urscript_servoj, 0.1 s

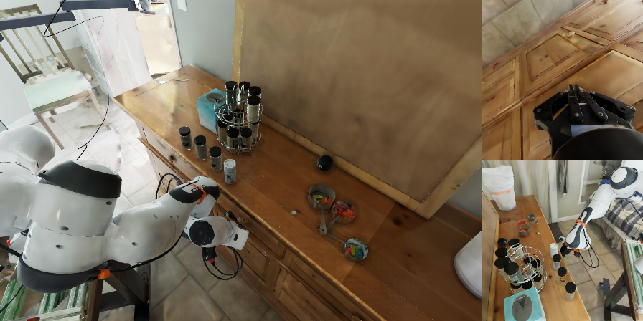R joints -52 71 39 -122 9 191 -52, 565 -6 -195, 40 43 -81, -17 91 39, 8. Camera 465 -495 736, 15 66 -74, 98 -22 0
servoj([-0.9150, 1.2322, 0.6741, -2.1343, 0.1633, 3.3416, -0.9101])
rq_move(231)

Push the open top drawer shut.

servoj([-0.8763, 1.2428, 0.6943, -2.0858, 0.1886, 3.3388, -0.8768])
rq_move(230)
